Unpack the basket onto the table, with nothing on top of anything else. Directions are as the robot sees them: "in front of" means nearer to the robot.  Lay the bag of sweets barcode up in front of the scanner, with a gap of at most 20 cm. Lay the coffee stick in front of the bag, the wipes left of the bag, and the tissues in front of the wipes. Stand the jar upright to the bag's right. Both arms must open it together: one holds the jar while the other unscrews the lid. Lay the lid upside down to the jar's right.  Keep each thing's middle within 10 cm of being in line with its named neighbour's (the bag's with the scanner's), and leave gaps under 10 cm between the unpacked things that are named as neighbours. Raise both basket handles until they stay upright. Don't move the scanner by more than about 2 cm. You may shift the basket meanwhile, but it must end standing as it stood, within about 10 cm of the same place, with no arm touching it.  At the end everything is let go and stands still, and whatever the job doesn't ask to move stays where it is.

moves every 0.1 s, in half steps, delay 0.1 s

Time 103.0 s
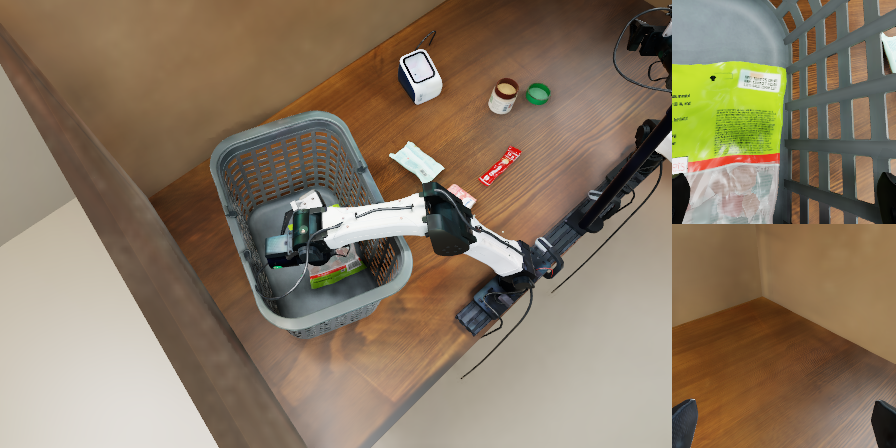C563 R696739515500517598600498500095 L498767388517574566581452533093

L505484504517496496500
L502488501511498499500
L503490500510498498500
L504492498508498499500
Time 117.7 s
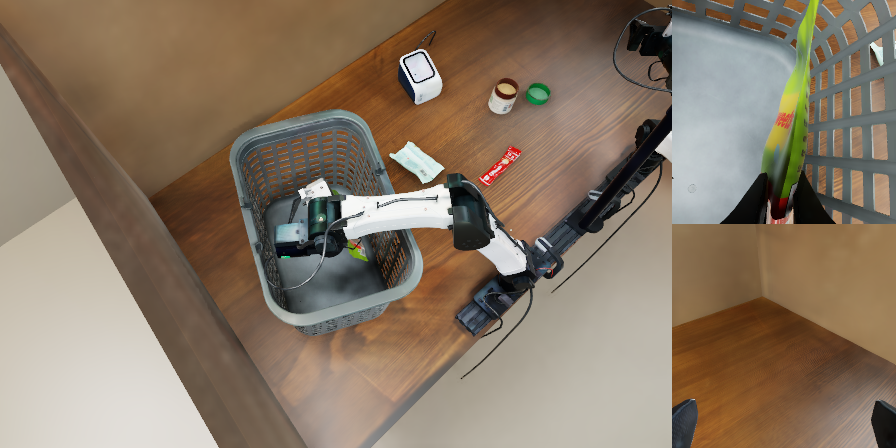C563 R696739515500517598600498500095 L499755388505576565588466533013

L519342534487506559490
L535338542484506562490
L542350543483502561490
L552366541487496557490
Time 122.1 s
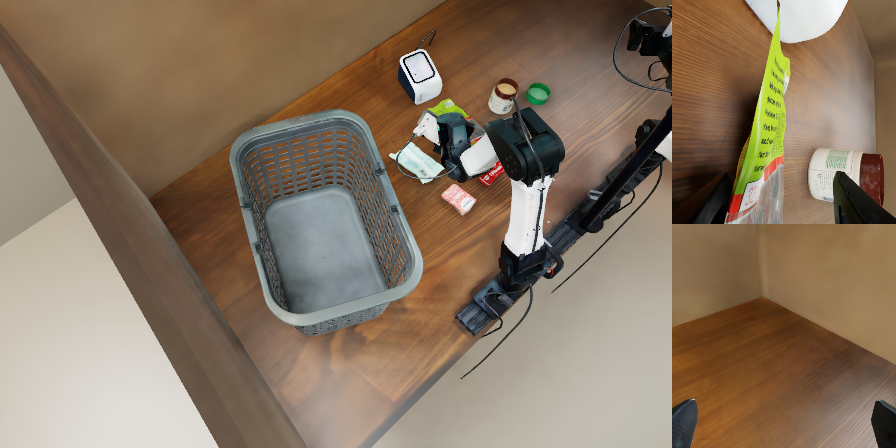C563 R696739515500517598600498500095 L576784472518545588537414536055

L500504484500500500511
L497502485
L491492477
L484480469
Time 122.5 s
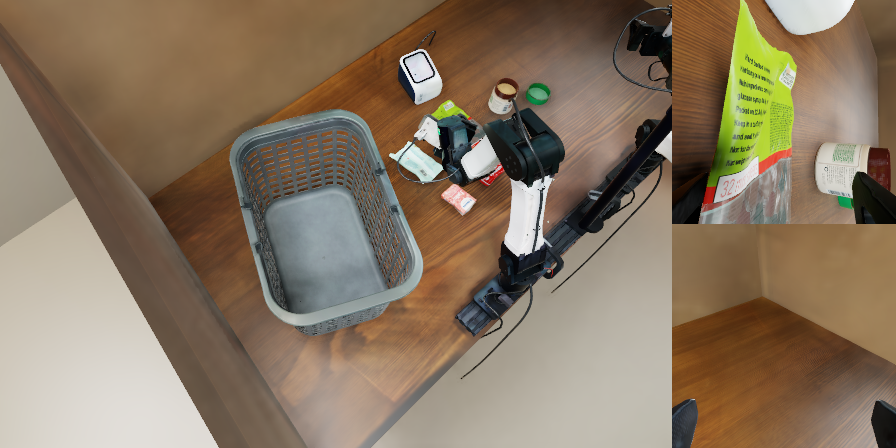C563 R696739515500517598600498500095 L577786470518546587536415538069

L482468462
L484454463506504505500
L487456463506506505500
L490460463506506505500
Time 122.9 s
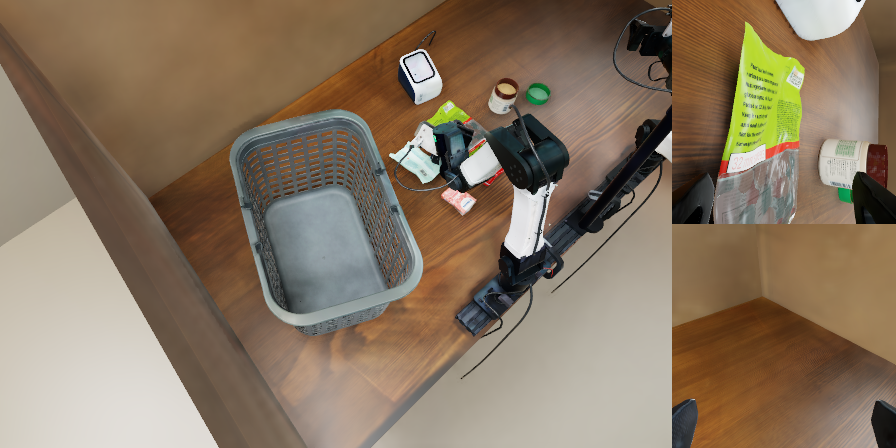C563 R696739515500517598600498500095 L573784464517547587534415539069

L496470473506508505500
L502478486506508505500
L505484494505506504500
L504488495503504503500
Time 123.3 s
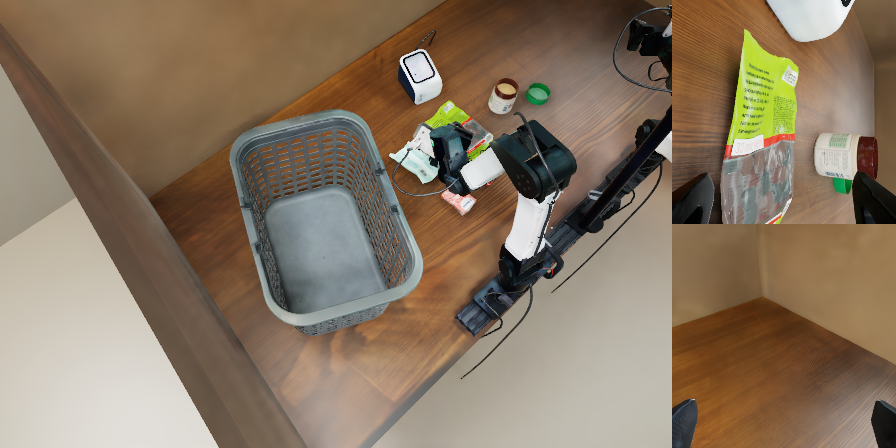C563 R696739515500517598600498500095 L572782460517546587536415538069

L501486496503504503500
L500486497503504503500
L500488497
L500492500
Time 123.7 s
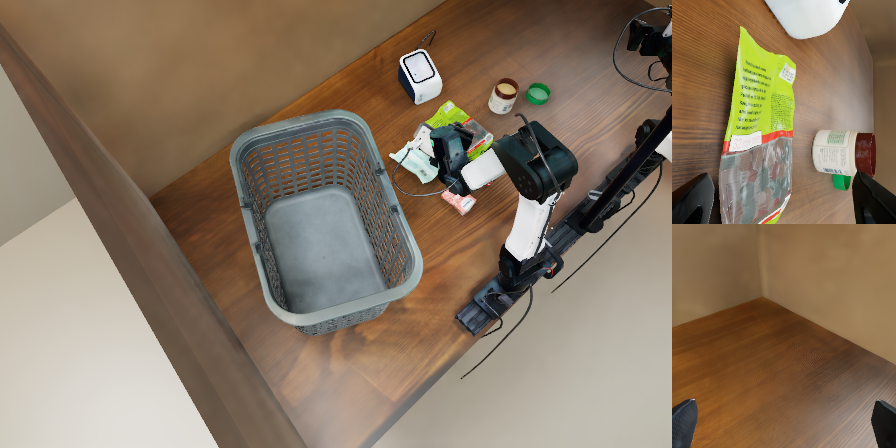C563 R696739515500517598600498500095 L572781460518545587536414537069

hold
hold
hold
hold
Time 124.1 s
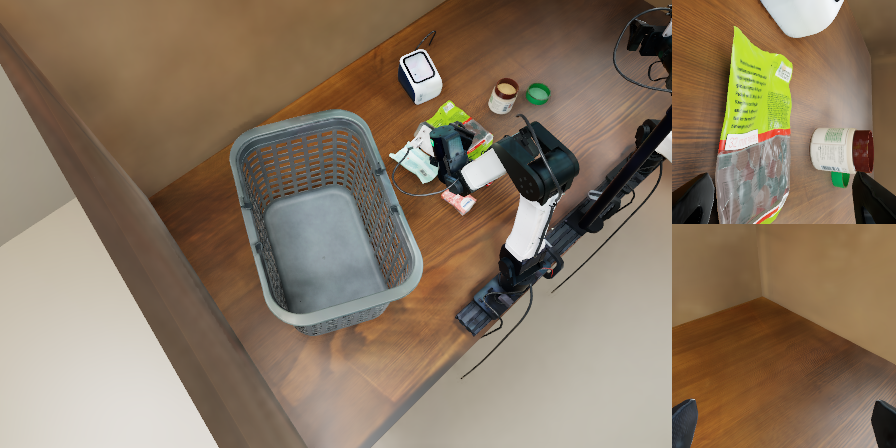C563 R696739515500517598600498500095 L573780460519545587537414536069

L493474502500498503492
L487448500502498504492
L458410507508486528484
L432386513513476547484
L406398518513462568484
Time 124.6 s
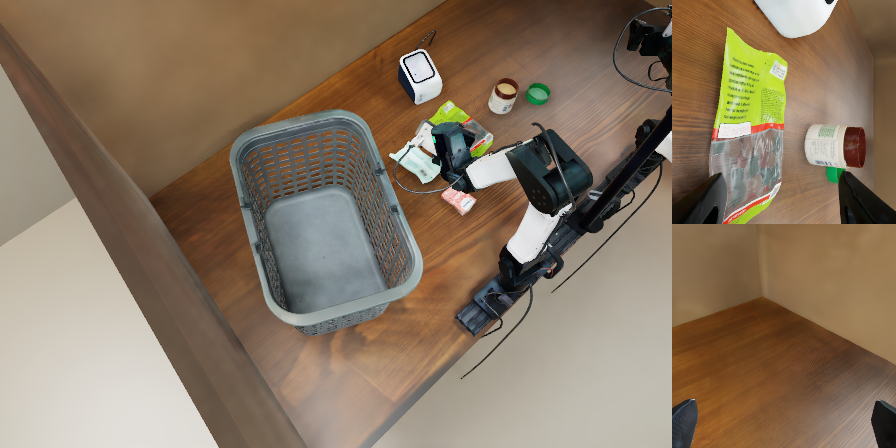C563 R696739515500517598600498500095 L571773457515547587539416538052

L391424518511454577484
L383452512505444578484
L383462506503440578484
L385462495500434575484
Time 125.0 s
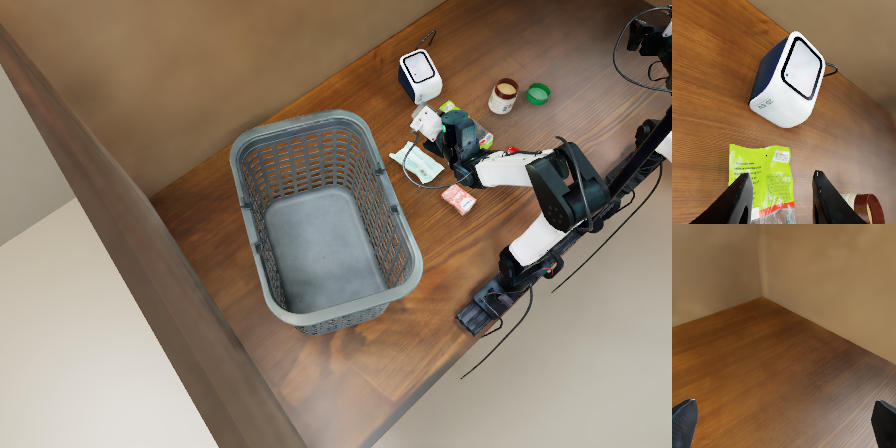C563 R696739515500517598600498500095 L558759460481538591560431541027

L388472482495430569485
L391482468490424562488
L393480460488420558491
L396470452488414552495
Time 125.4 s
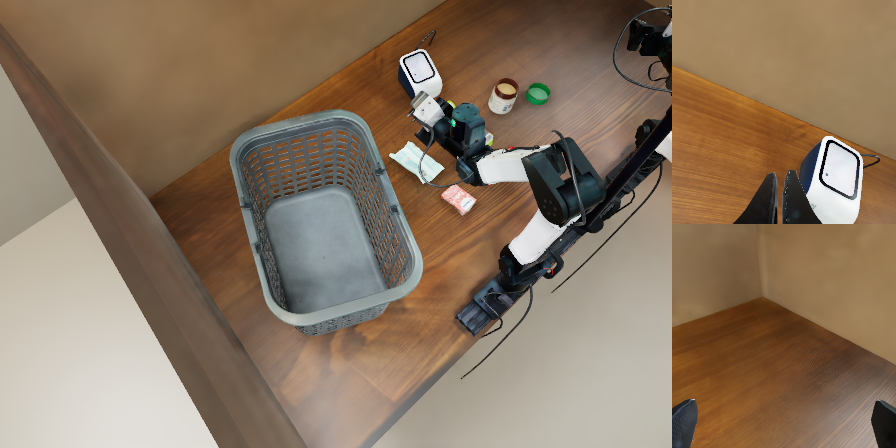C563 R696739515500517598600498500095 L543749459443518580567453557003

L399458449489410548500
L402440446491406542500
L405436442493404536500
L406444432492400525500
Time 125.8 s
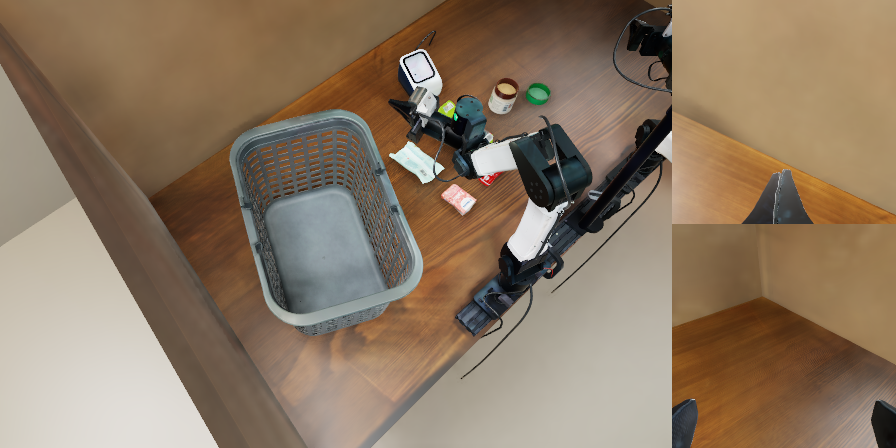C563 R696739515500517598600498500095 L529740453414499551548469582000

L405458426490400515500
L414476425492416506500
L423492427494434500500
L451506449495458496500
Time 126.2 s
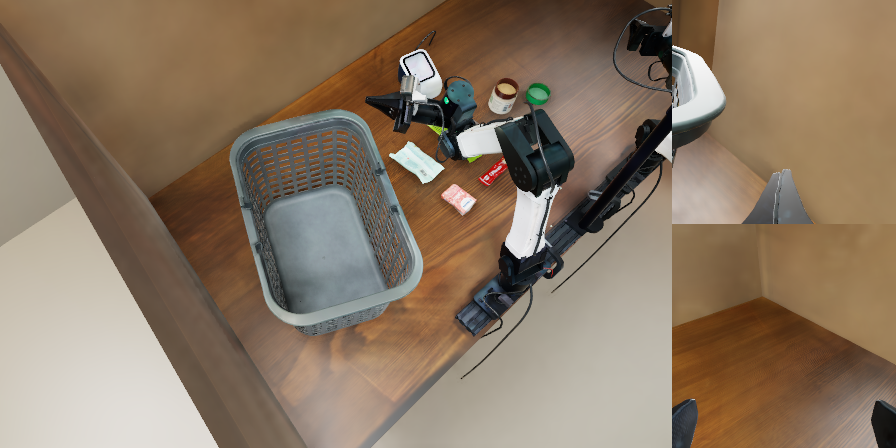C563 R696739515500517598600498500095 L515731445401489510513474596000

L475510477497476497500
L493512496498488499500
L493512502501492498500
L495512503501494498500
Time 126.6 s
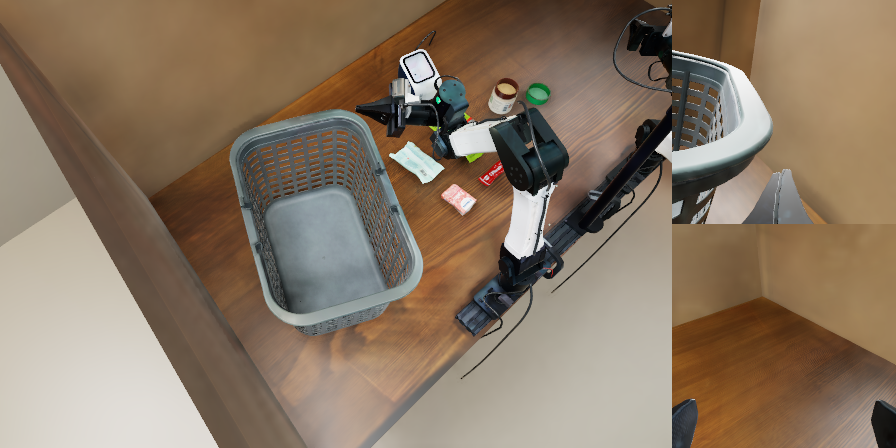C563 R696739515500517598600498500095 L511731440401489498501476597000

L495510506
L496510505
L499506502
L500500503
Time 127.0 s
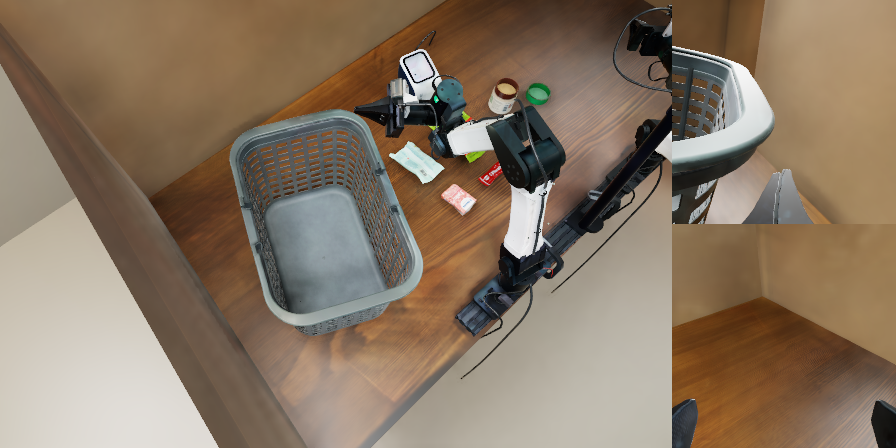C563 R696739515500517598600498500095 L511732441401490496498476597000

hold
hold
hold
hold
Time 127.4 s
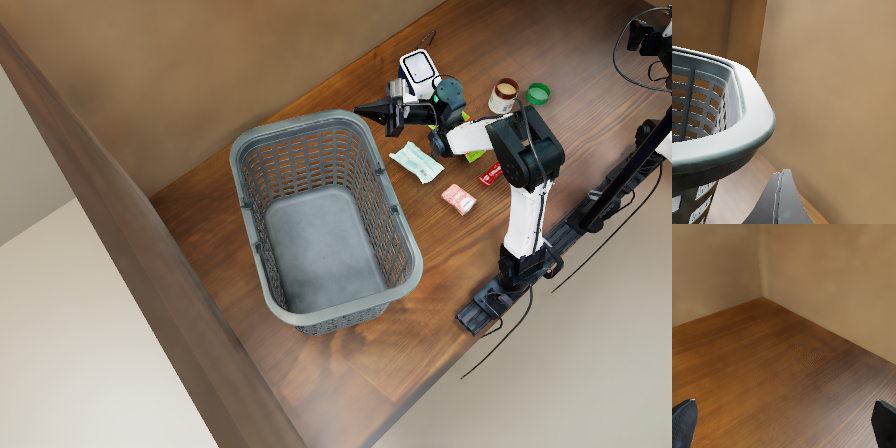C563 R696739515500517598600498500095 L510732441401490495498476597000

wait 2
L492500488500498500500
L481500476500494500500
L474500468500490500500
L468502460500488500500
L475488474503492503500
L480476486507494504500
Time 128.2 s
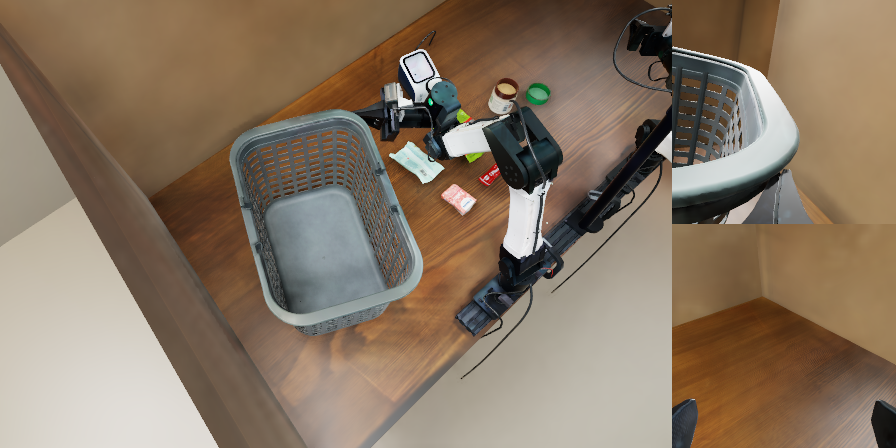C563 R696739515500517598600498500095 L507732436401490491493476597000

L484464494510496506500
L482462493512496507500
L487446484503498503500
L494430476495500496500
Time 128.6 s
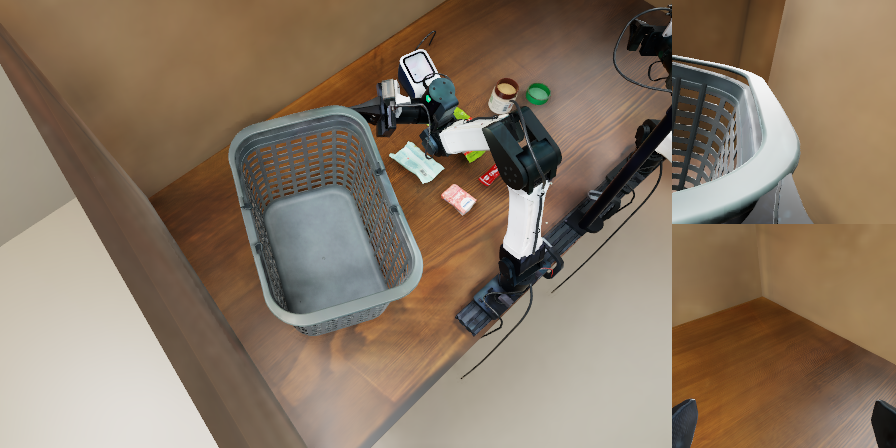C563 R696739515500517598600498500095 L505728437401488489493472596000

L502400460495504496500
L511362449506506505500
L515350432514506509500
L516364422514504509500
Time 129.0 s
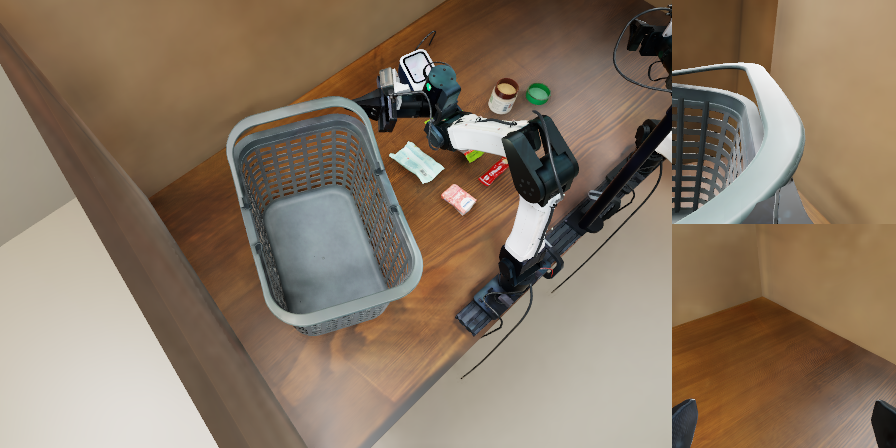C563 R696739515500517598600498500095 L505718434401493492494481598000

L520386410512504507500
L523400401510504506500
L523426407509504505500
L520452423507504504500
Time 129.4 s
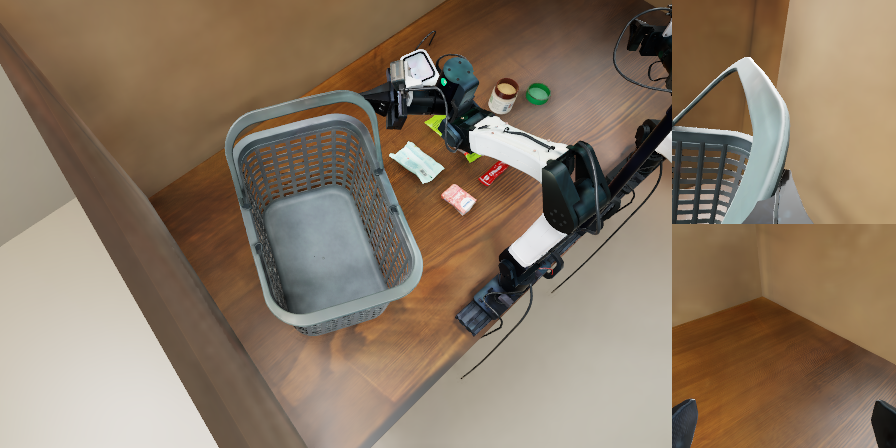C563 R696739515500517598600498500095 L508700421401491494496477597000

L518482444
L513500459
L510504469
L509506471
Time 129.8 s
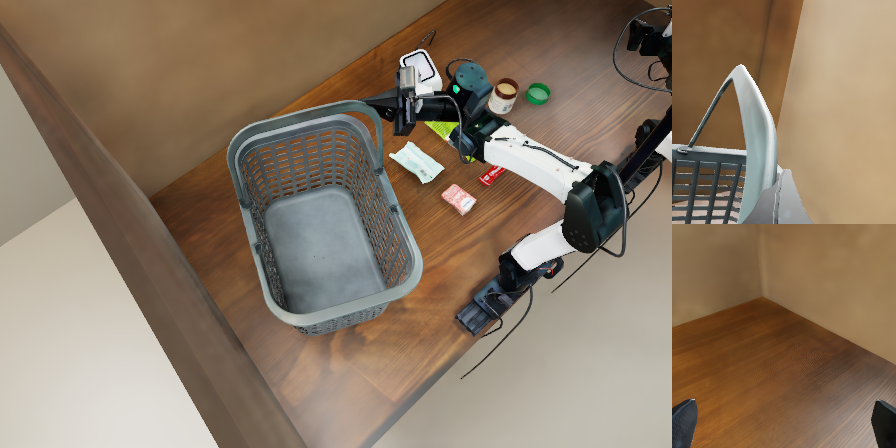C563 R696739515500517598600498500095 L510694413401490495498474597000

L509508471
L510508469
L511508468498502499500
L510508469
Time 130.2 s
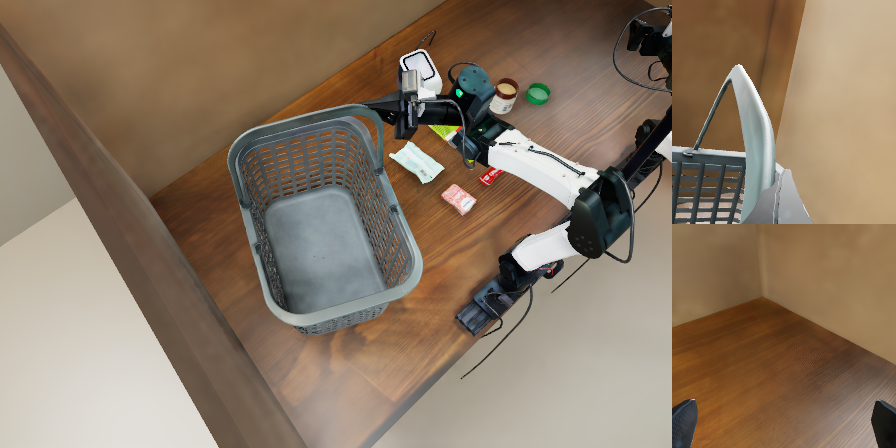C563 R696739515500517598600498500095 L511693410401489496499474597000

L510508469
L509508474
L507512480
L506512484
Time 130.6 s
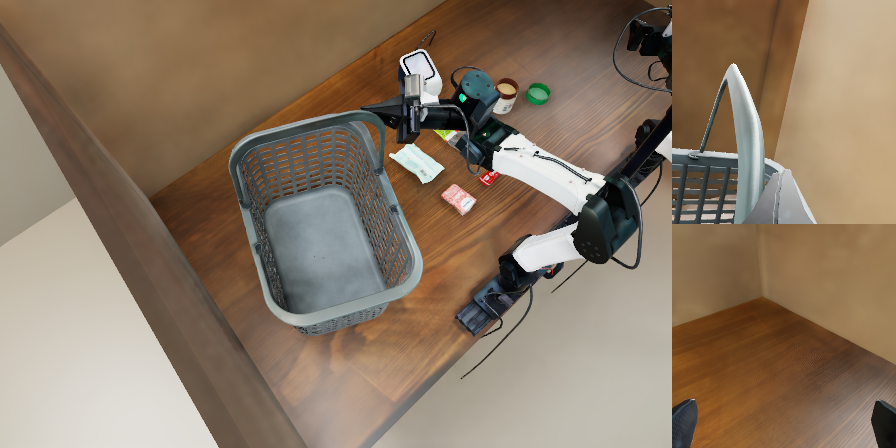C563 R696739515500517598600498500095 L511692408401489496499473596000

L506514487
L506514487
L506514487
L506514487
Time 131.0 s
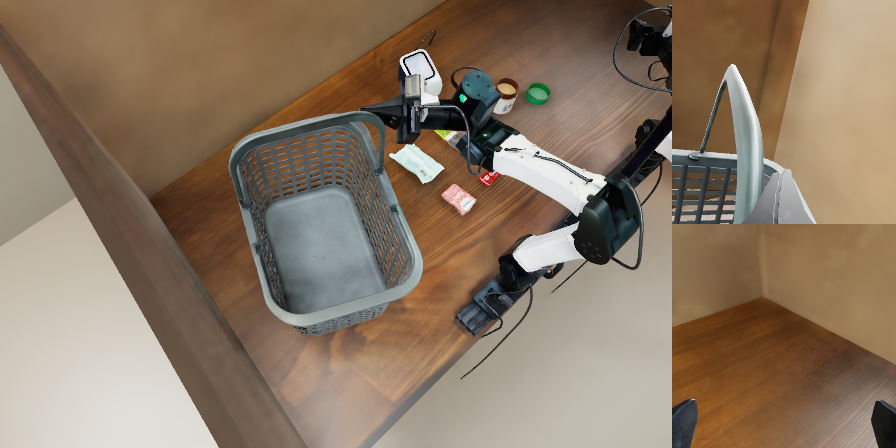C563 R696739515500517598600498500095 L511692407401489497500473596000

L503512490
L502508494
L501506498
hold
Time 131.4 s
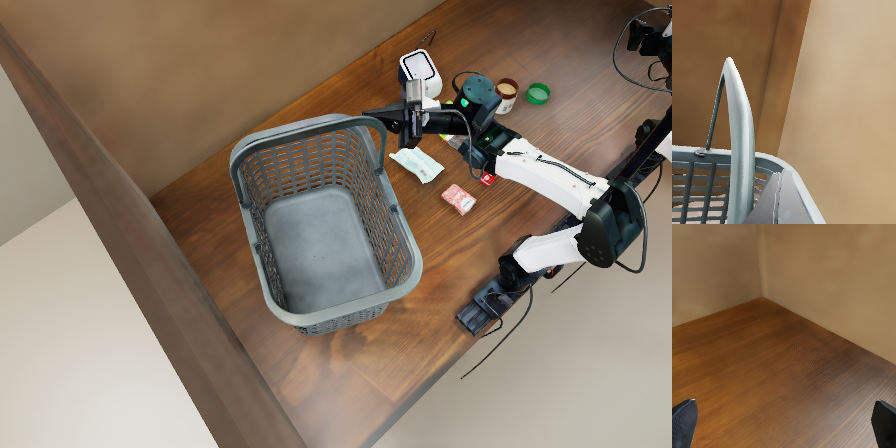C563 R696739515500517598600498500095 L512694406401490497499474597000

hold
hold
L527500512500510500500
L553500524500518500500
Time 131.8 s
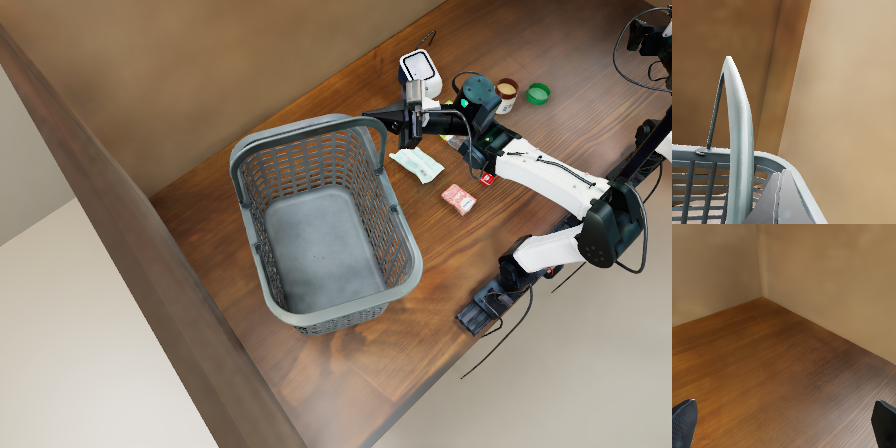C563 R696739515500517598600498500095 L512694406401490497499475597000

L591498519494536500500
L616494517489552501500
L595492483483552501500
L565486463477550502500
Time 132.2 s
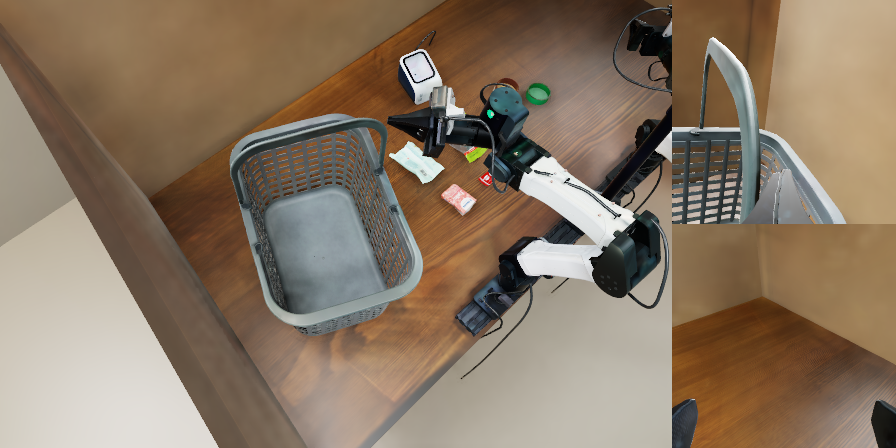C563 R696739515500517598600498500095 L526696404401494514515480597000

L535494459473544501500
L524498471472544502500
L517494486475544502500
L515490492475544502500
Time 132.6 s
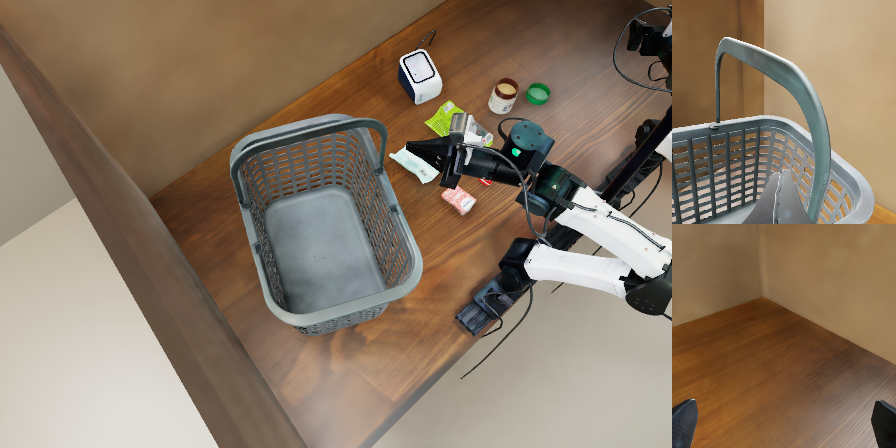C563 R696739515500517598600498500095 L532697390404500526526491596000

L503486490470542501500
L497474485468542504500
L462480471456540500500
L430498459444538492500
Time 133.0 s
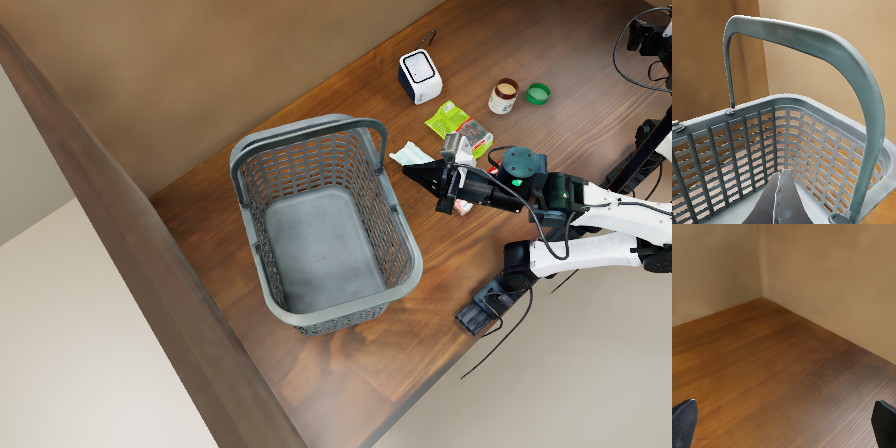C563 R696739515500517598600498500095 L529700380406511533534502594000

L421508436447536495500
L427506418453536503500
L446506403464534512500
L460494396471534520500
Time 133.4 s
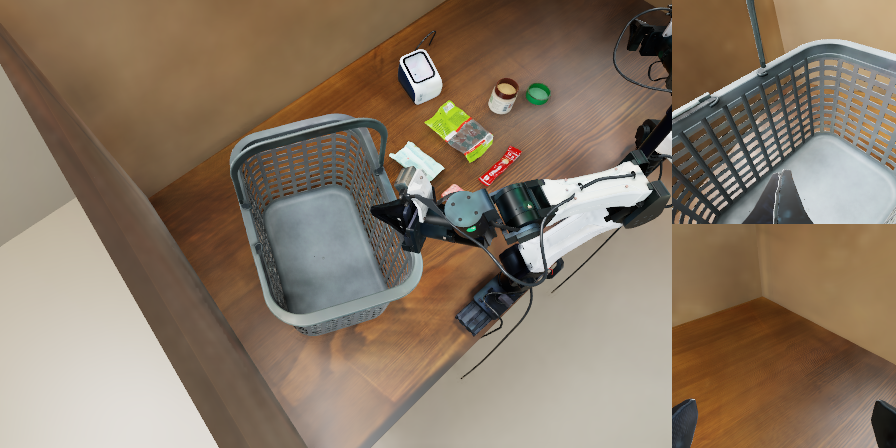C563 R696739515500517598600498500095 L515708362413533536542515589000

L475502390479532522500
L481508385484530526500
L494518386489524532500
L504524386490522536500
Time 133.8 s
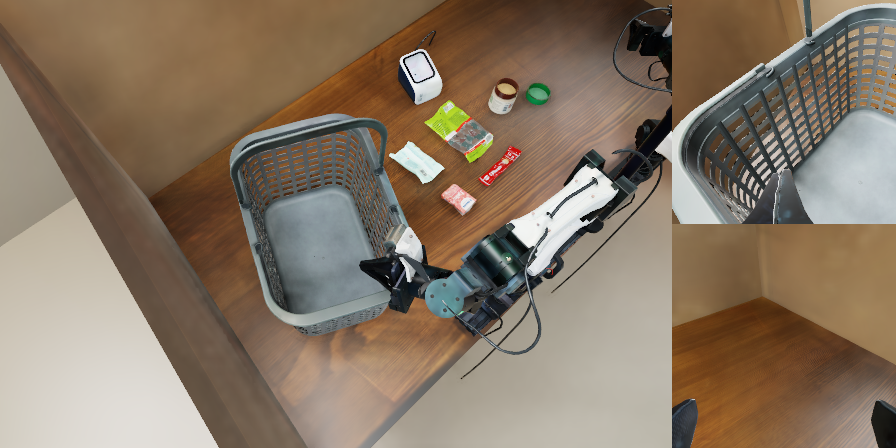C563 R696739515500517598600498500095 L511715338414533539547520586000

L514548405490518536500
L520574420492516535500
L516578469495514527500
L507572504499512517500
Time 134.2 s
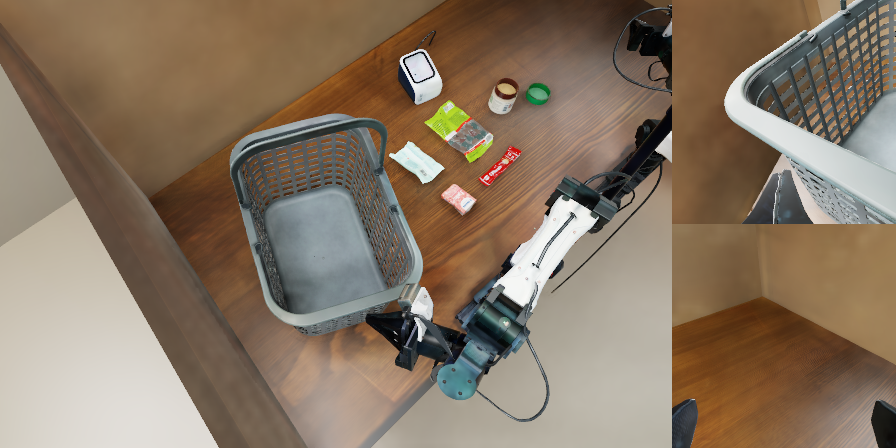C563 R696739515500517598600498500095 L514726320411522539545530584000

L502538520502512510500
L498514514503510505500
L495498509500508506500
L494500508500508506500
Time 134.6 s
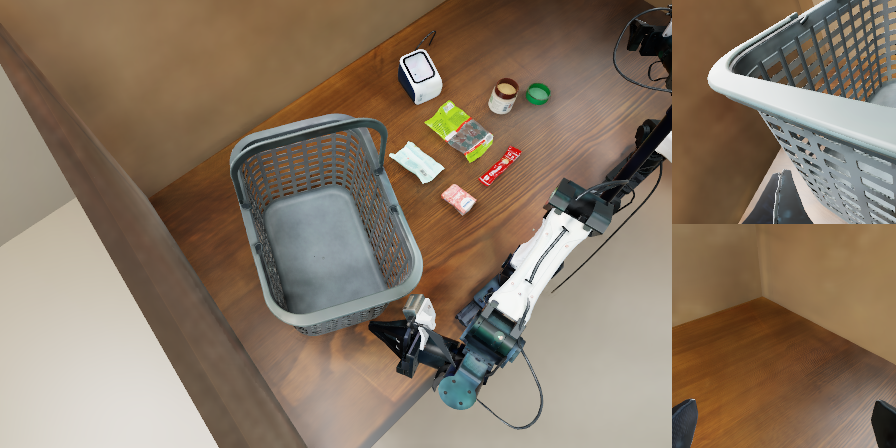C563 R696739515500517598600498500095 L515733320411519541545531583000

L495500506500506506500
L495500506500506506500
L495504506503506503500
L496504505
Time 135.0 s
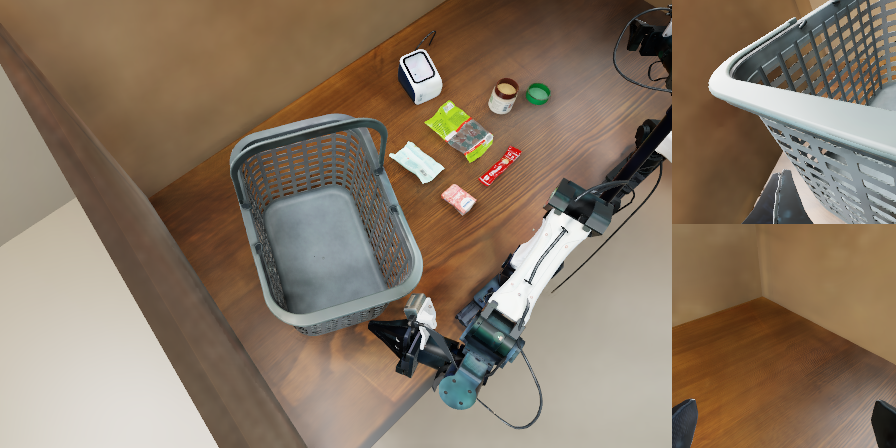C563 R696739515500517598600498500095 L515733320411517542546533583000

hold
hold
hold
hold
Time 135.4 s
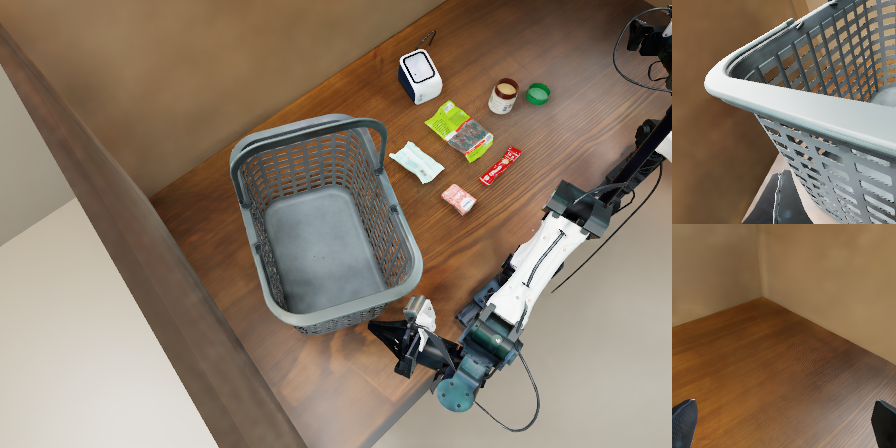C563 R696739515500517598600498500095 L515733321412516544547532583000

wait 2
L493498515
L490500528
L491506542
L493502546505494494500
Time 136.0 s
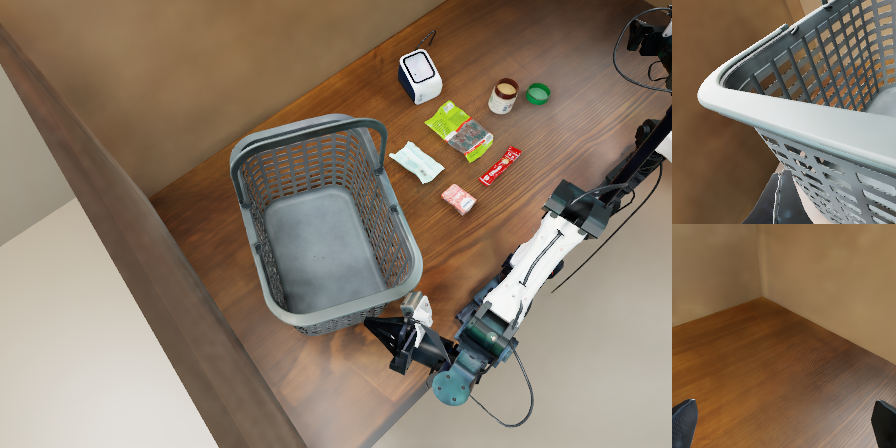C563 R696739515500517598600498500095 L513734323412515546548536580000

L497496529505492494500
L501498511506492492500
L502482507505494494500
L502466510501496496500
